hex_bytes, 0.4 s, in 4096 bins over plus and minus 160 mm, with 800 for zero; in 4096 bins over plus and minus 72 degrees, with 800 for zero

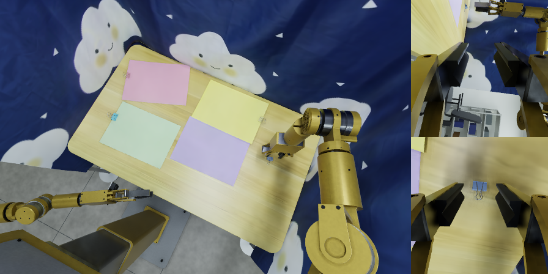R 280 829 133, 9 99 -5, 99 -9 -13, 41. L -209 797 -18, 100 0 8, -2 -99 15, 32. Camera 893, 1 97 24, 100 -1 0

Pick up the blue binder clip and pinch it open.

8078098B68067F78848CA800800800800800800A12
